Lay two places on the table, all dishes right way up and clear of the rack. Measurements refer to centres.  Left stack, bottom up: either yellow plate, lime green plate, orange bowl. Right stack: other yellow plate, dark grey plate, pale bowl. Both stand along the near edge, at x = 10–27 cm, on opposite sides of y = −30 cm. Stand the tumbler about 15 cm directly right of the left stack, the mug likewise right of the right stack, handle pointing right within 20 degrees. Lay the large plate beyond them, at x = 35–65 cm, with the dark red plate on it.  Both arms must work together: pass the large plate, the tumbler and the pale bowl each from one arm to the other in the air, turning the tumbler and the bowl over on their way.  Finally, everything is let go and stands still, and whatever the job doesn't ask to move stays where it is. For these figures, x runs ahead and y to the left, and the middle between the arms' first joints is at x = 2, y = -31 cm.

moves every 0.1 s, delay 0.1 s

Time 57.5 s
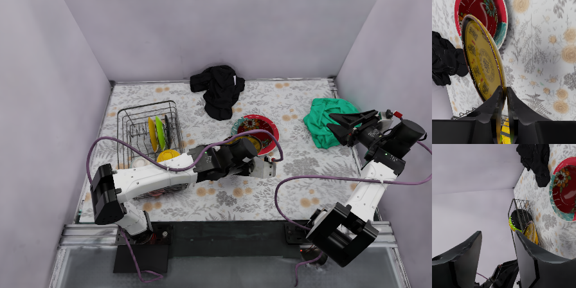C560 R588663369454517587512598488042 L520691346550573547493557418006

L544500501517516494496
L546501500517516493496
L547501499518517492496
L545499499517516491496
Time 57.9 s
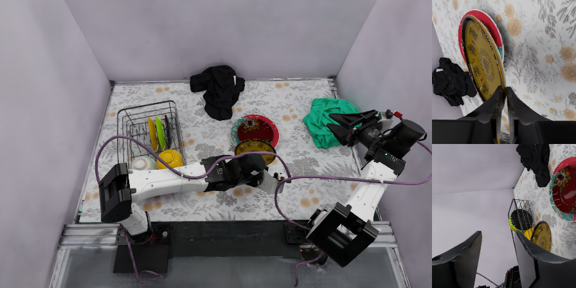C560 R588663369454517587512598488042 L530699343558568545480565427006

L545500498517517490496
L547501497517518489496
L544498498516517489496
L546501496515518489496
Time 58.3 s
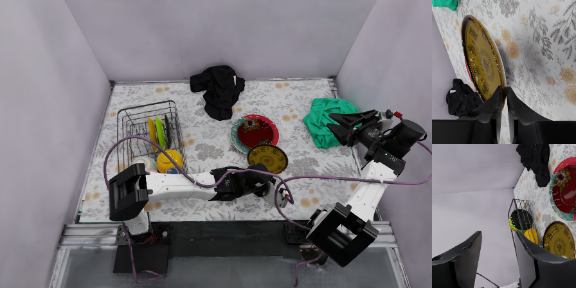C560 R588663369454517587512598488042 L539708340565563541469572438006

L546501496515519489496
L544499496514517488496
L543503496514517489496
L542506496513516490496
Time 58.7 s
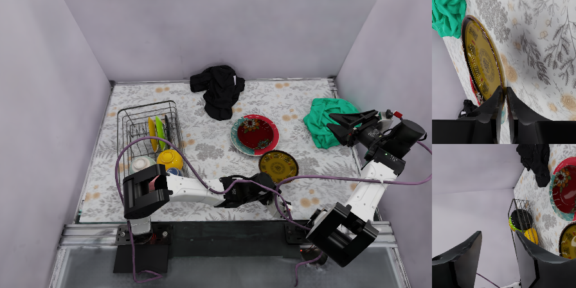C560 R588663369454517587512598488042 L547717337572560535461577449006

L539500498511514490496
L536504499510512491496
L532503500508511491496
L530497501507509491496
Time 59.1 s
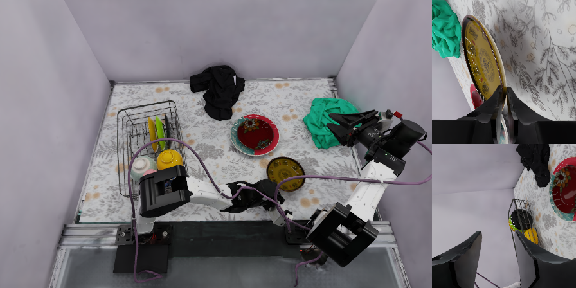C560 R588663369454517587512598488042 L553727336575558531456579458006

L525497502505507492496
L522492503504505493496
L521490504503503492496
L520486505503503492496
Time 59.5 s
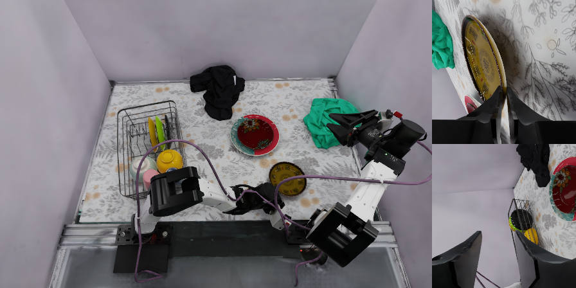C560 R588663369454517587512598488042 L555734335575560527452578460006

L520485506503502492496
L519487505502502493496
L518490504502502494496
L517492504501502495496
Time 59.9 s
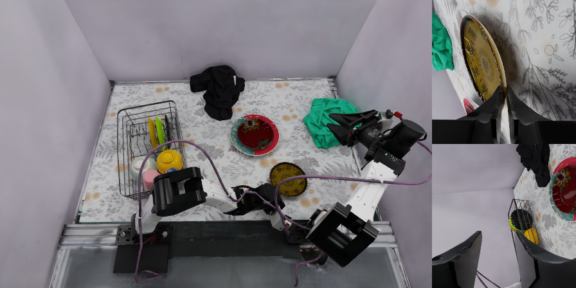C560 R588663369454517587512598488042 L556735335576559527453579460006

L516493504501502496496
L515495504500502497496
L515494504500502497496
L514492503500502496496
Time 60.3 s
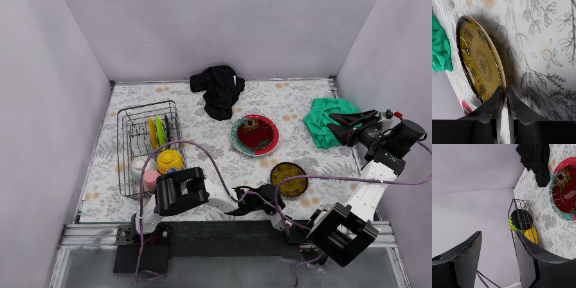C560 R588663369454517587512598488042 L557737335576559527453579460005

L514491502501502496496
L513490502501502496496
L513490502501502496496
L513490503501502496496
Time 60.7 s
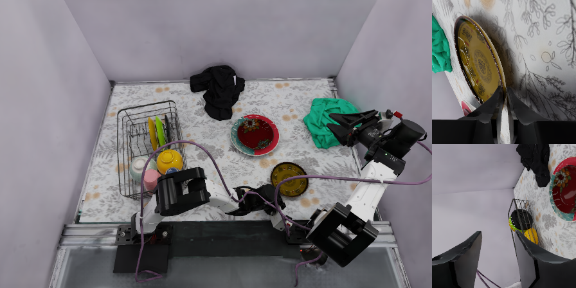C560 R588663369454517587512598488042 L557737335576559527453579460005

L512490503501502496496
L509490503501501497496
L506490503501501497496
L504490504
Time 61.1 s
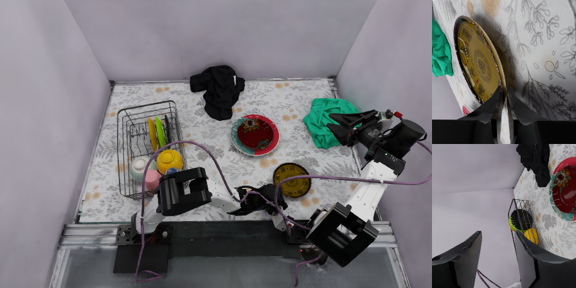C560 R588663369454517587512598488042 L559737334577558525453579460005

L503492504
L502493505
L502493505
L501493504
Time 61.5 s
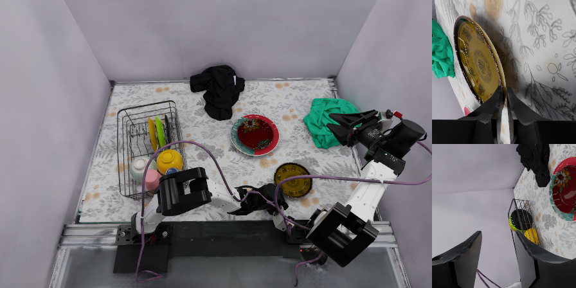C560 R588663369454517587512598488042 L560736334578558525453579461005

L501495503
L501495502
L501495501
L501495501
L501496501
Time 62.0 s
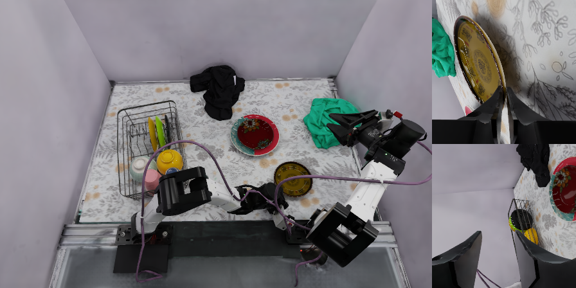C560 R588663369454517587512598488042 L560736335578558525454580461005

L501496501
L500497500
L500497500
L500498500
L500498500
L500498500
L500498500
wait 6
L500496500500500500514
L500494501500500500505
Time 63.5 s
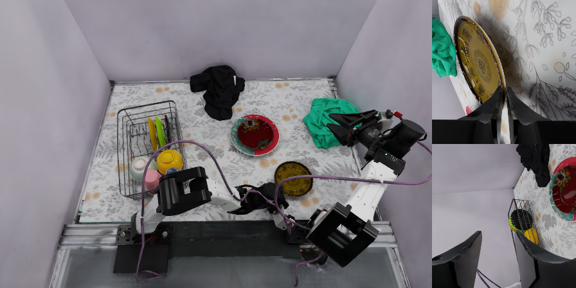C560 R588663369454517587512598488042 L560735335578557525454580461006

L501492501500500501510
L500496501
L498501501499500504513
L495506500499500506509
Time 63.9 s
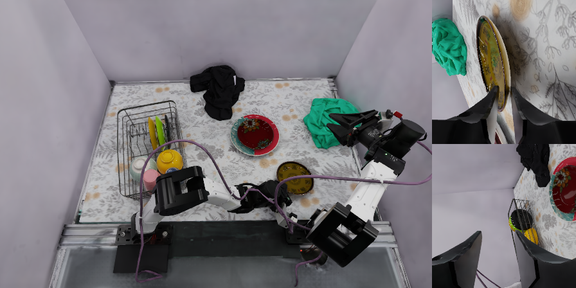C560 R588663369454517587512598488042 L563729336581552526458583463018

L493508500498499506514
L493507501498498506508
L485507494498498506506
L477508488498498506500
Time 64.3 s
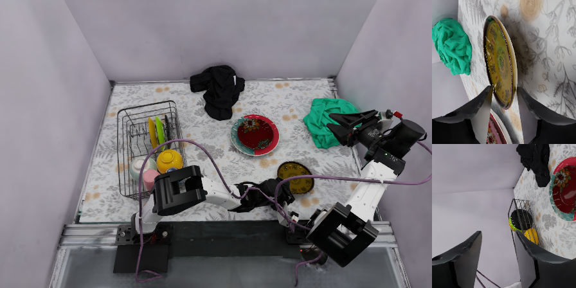C560 R588663369454517587512598488042 L563726336581552527459583463032

L466511482494497506500
L457520475489495507500
L453522485483491507500
L451521494480488506500
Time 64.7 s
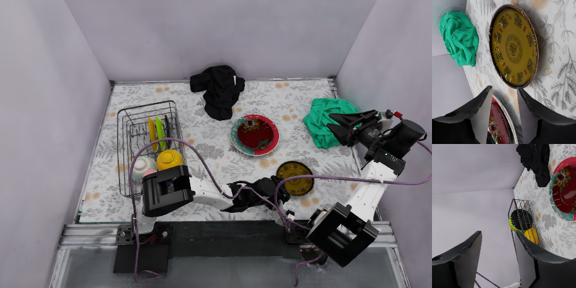C560 R588663369454517587512598488042 L555720334582550528464584459032

L457522500482488507500
L454523507480486508500
L451526512478485509500
L453532508479487510500
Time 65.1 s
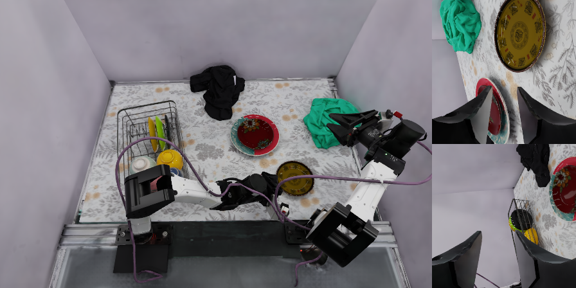C560 R588663369454517587512598488042 L548713338582548532475580446032

L452530508478487509500
L452529506477487509500
L456533503478489510500
L453530504477488509500
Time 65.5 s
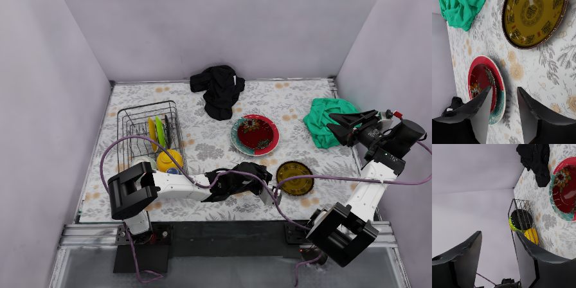C560 R588663369454517587512598488042 L538708345579548538487574434032

L452531503476488508500
L454535500477489509500
L452532500476488507500
L451532499475488507500
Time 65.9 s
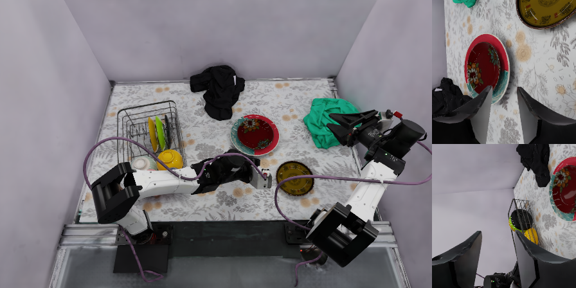C560 R588663369454517587512598488042 L529703351577548542499566425032

L453535496476489507500
L451533498476489507500
L451533496475489506500
L453536494475490507500
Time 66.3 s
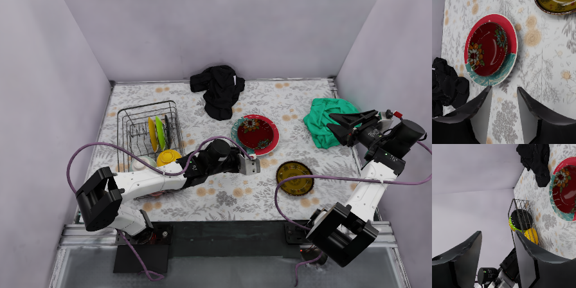C560 R588663369454517587512598488042 L517698357575549545512557419032

L452534494474489505500
L452534492474489505500
L454536491474490505500
L453535491474489504500
